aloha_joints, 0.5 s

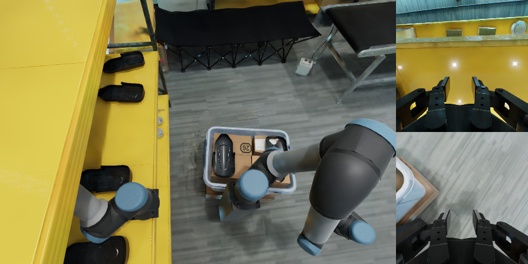R joints -320 -71 140 -160 -75 -85, -167 -645 -28, 15 -21 -97, -82 -57 0, 34. L joints -145 -62 91 -104 -98 -51, 413 667 103, -13 -26 -96, 99 -7 -11, 34. Camera -180 -26 1044, 48 -2 -88, -9 -100 -2
[-2.529, -1.083, 1.581, -1.811, -1.705, -0.886, 0.40, -5.592, -1.242, 2.452, -2.799, -1.309, -1.490, 0.40]

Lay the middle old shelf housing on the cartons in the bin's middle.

[-2.859, -1.008, 1.472, -1.908, -1.788, -1.169, 0.40, -5.592, -1.242, 2.452, -2.799, -1.309, -1.490, 0.41]
